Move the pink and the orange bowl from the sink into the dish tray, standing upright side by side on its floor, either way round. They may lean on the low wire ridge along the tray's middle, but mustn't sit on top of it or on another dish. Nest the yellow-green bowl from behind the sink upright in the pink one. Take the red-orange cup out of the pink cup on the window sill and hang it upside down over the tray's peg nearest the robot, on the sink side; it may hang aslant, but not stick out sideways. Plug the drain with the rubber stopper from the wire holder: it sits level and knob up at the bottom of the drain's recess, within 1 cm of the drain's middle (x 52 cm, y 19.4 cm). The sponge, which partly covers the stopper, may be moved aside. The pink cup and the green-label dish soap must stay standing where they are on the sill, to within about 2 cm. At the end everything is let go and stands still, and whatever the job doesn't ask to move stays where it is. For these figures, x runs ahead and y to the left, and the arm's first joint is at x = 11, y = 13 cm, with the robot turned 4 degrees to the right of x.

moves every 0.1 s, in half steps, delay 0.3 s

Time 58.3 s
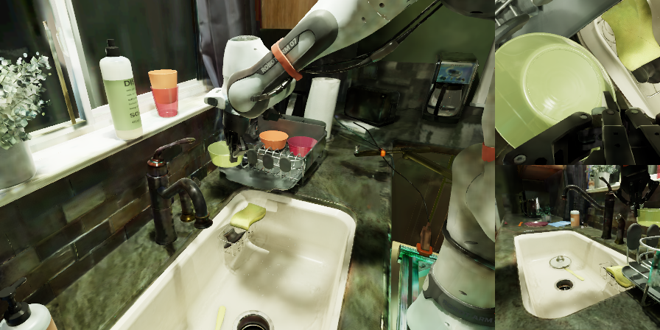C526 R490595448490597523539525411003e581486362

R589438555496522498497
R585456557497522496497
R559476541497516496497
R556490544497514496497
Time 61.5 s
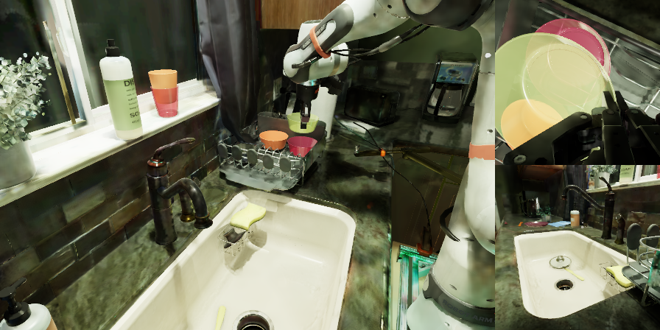C526 R551588498504597525488525404003e583489374

R497508523
R493506521
R492506519
R492504519
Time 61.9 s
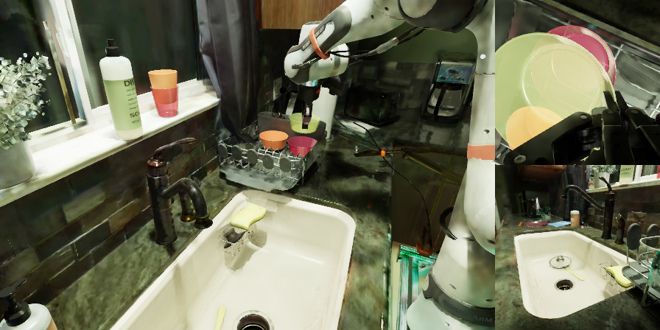C526 R553589500505597525487525404003e582490375

R494504515
R494504511
R495504504
R496502498
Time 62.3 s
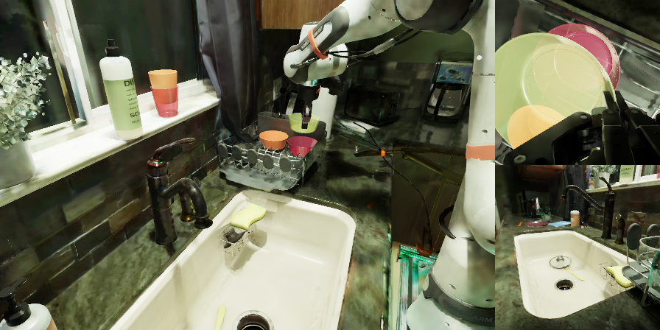C526 R552589502504597525488525404003e581490376

R498498495
R499496493
R501496494
R501498494
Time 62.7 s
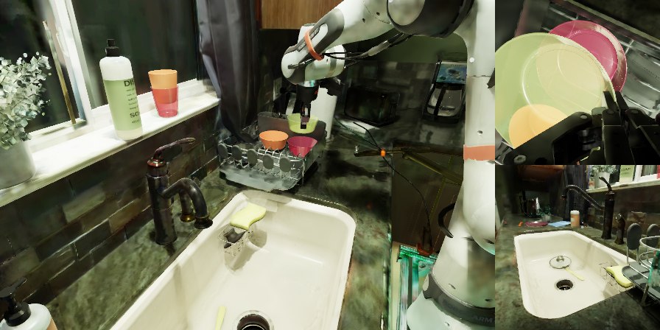C526 R551590503504597524489524404003e580491377

R501498494
R500498496
R500498496
R500498496
R500498496
R500498496
R500500496
R502502496
R502502496
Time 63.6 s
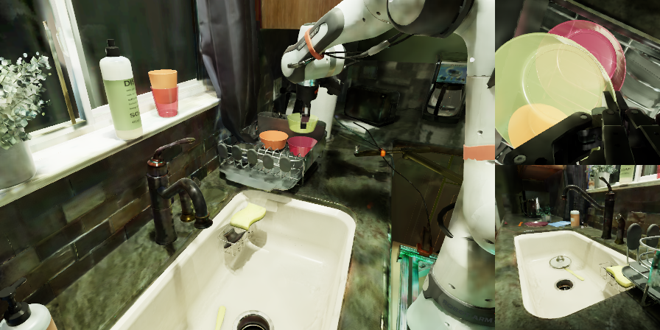C526 R551589503504597524489524404003e580491377

R502502496
hold
hold
hold
hold
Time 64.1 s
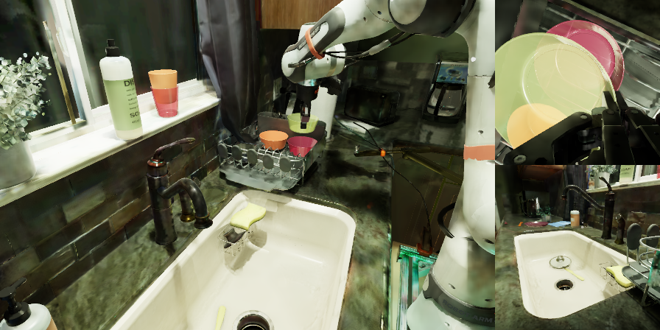C526 R551589502504597523488524404003e580491377

hold
R502516496
R504532493
R507552492
R507560495
R506552501
R505550507
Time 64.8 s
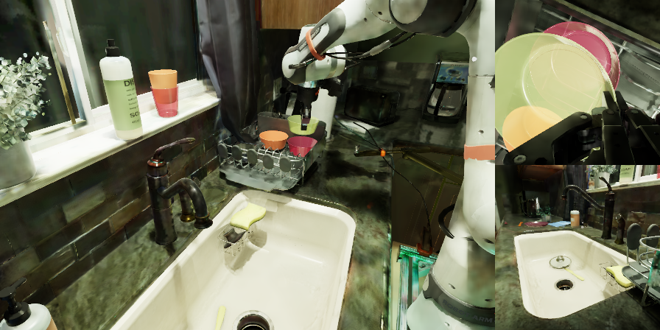C526 R552593500504597522489523403003e580491377

R504544514
R502542517
R501538519
R499528518
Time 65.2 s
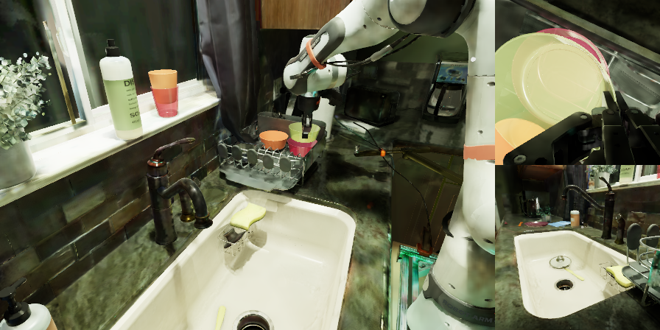C526 R553600499504597522488523403003e579491378

R499526518
R499524518
R500526516
R500530516
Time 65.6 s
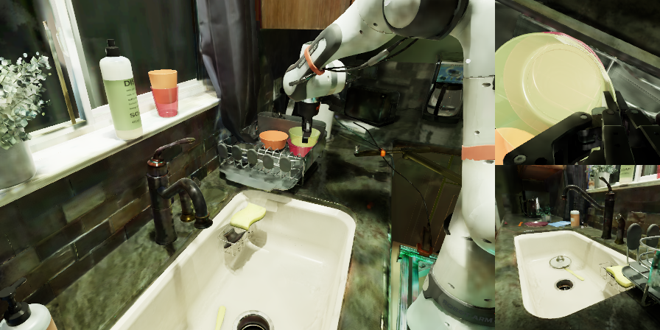C526 R553603499504597522488523403003e578492379

R500526516
R499520515
R499514515
R499512515
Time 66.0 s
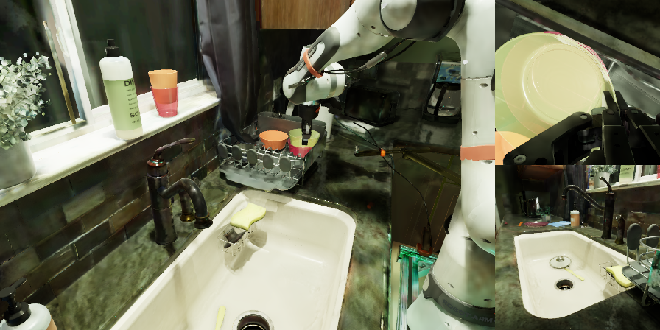C526 R553605499504597523488523403003e578493379

R499510515
R500510516
R501510514
R501506512
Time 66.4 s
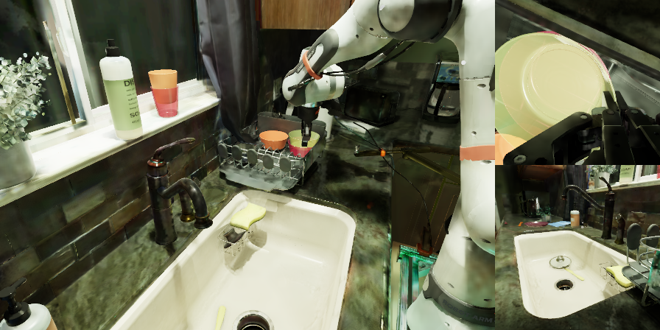C526 R553606499504597523488523403003e577493380

R500502509
R499498506
R500498504
hold
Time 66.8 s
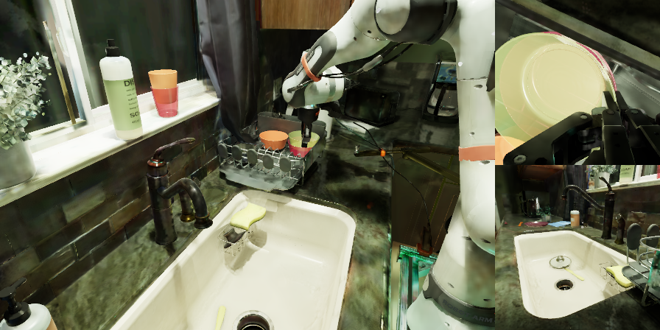C526 R553607500503597524488524404003e576494381

hold
hold
hold
hold
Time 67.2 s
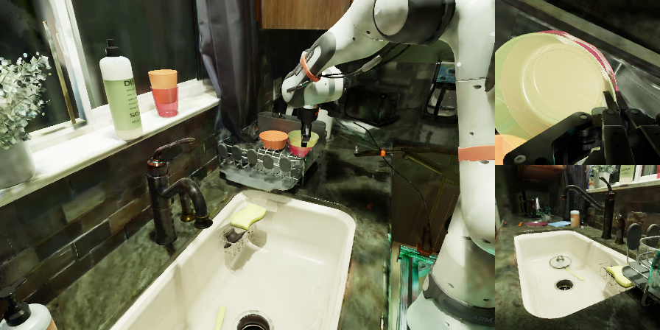C526 R553607501504597524489524404003e576494381

hold
R501498498498500499514
R501498498498500499512
R501498498498500499510
R502498496
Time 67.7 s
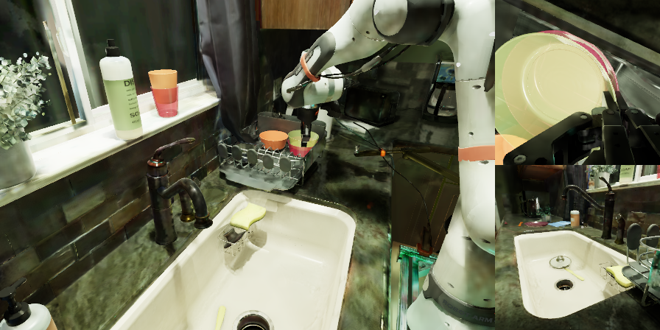C526 R553607501504597524489524404005e576494381

R500478491
R500458487
R495424468497502501500
R492396448
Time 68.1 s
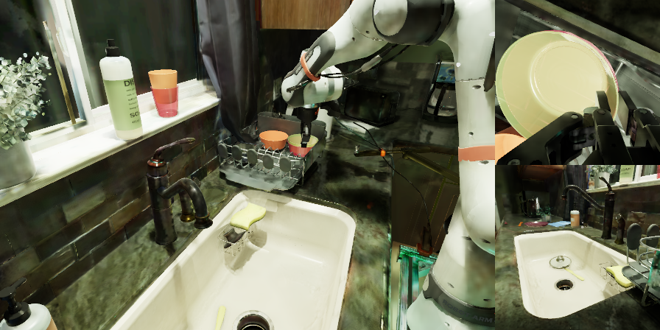C526 R553607501504597523488524404015e577494381

R476398426497506501500
R464414410496510503500
R458438402496512503500
R453466397496512503509
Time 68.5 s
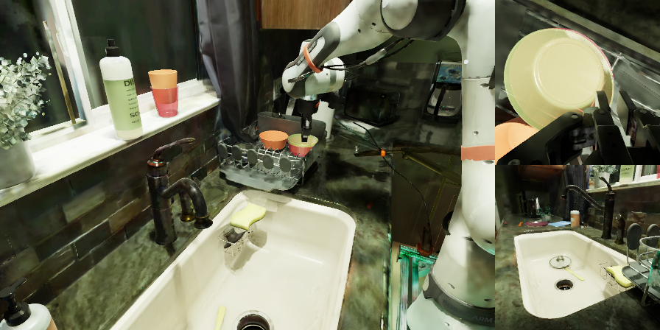C526 R552596499504597522489522403015e580491377

R449484397496512503509
R445494400495510502507
R442498401495510502506
R441498404497510501507
